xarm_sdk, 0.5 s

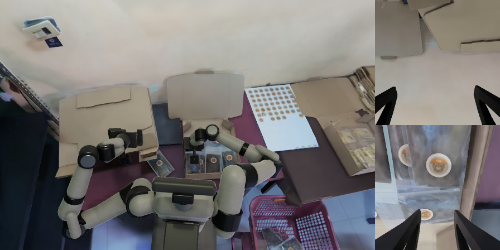R 352 -19 127, 10 2 -99, -9 100 1, 38. L 281 252 415, 79 -3 -61, 0 100 -4, 89. Camera -181 -17 1263, 51 3 -86, 7 -100 1
right.set_servo_cartesian([351.6, -19.4, 126.9, 179.3, 5.8, -174.7])
right.set_gripper_position(357)
left.set_servo_cartesian([280.6, 252.1, 415.4, -176.3, 52.4, -177.2])
left.set_gripper_position(841)

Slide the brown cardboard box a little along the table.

right.set_servo_cartesian([364.6, 3.5, 127.0, 179.6, 8.0, -173.8])
right.set_gripper_position(356)
left.set_gripper_position(847)
